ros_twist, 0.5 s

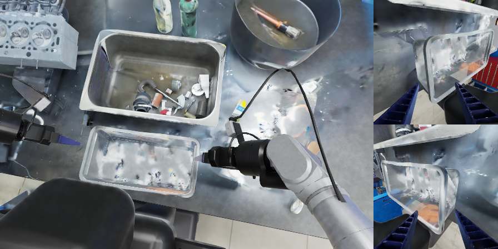R 248 -203 175, 1 63 -77, 7 -77 -63, 67. L 230 224 172, 5 -63 -77, 0 -77 63, 68. Camera 182 -169 874, 24 6 -97, 17 -98 -2

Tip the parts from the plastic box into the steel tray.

finished: true
